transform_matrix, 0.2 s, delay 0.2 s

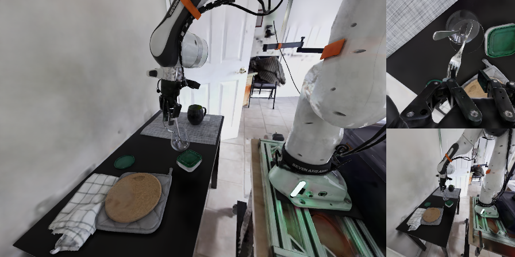R 485 -64 176, 13 18 -97, -83 56 0, 41. Camera 208 414 479, 28 -80 -54, -95 -30 -4
matrix: -0.549 -0.825 0.130 0.485 -0.805 0.565 0.182 -0.064 -0.224 -0.005 -0.975 0.176; gripper: 0.041

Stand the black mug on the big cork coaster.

matrix: -0.593 -0.799 0.097 0.470 -0.780 0.600 0.175 -0.111 -0.198 0.029 -0.980 0.216; gripper: 0.036
